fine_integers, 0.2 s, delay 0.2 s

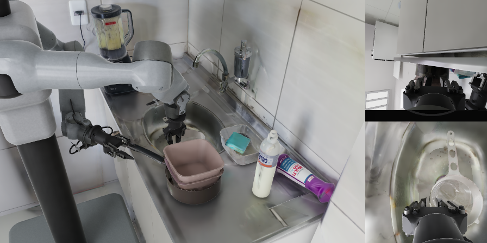R 482 -71 -34, 3 18 -98, 99 14 6, 27. L 301 -148 46, 60 -79 -10, 79 61 -9, 47. Camera 112 -1018 838, 32 74 -59, 92 -40 0
48191,-7137,-3383,-19887,-22963,-2412,2682,30132,-14753,4578,6976,15832,-7536,4682

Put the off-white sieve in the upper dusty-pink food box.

48229,-7169,-4557,-19886,-22992,-2393,2747,30141,-14748,4572,6972,15836,-7535,4760
